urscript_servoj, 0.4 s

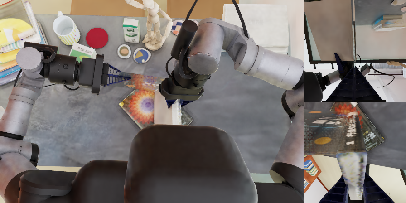R joints -77 -46 60 -105 -102 89 -21, 251 -43 204, -29 21 -93, 4 -97 -23, 26. L joints -22 43 -11 -79 123 84 4, 332 102 209, -5 -97 -24, 100 -5 1, 2. Camera 116 18 1059, 17 1 -99, 4 -100 0
servoj([-1.3477, -0.8095, 1.0421, -1.8286, -1.7829, 1.5480, -0.3586]) # right
rq_move(191) # right
servoj([-0.3826, 0.7466, -0.1934, -1.3873, 2.1486, 1.4620, 0.0711]) # left
rq_move(249) # left

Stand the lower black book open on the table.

servoj([-1.4850, -0.8200, 1.0765, -1.7976, -1.8688, 1.6616, -0.3044]) # right
rq_move(255) # right
servoj([-0.4037, 0.6522, -0.1932, -1.3108, 2.1989, 1.4870, 0.1266]) # left
rq_move(255) # left
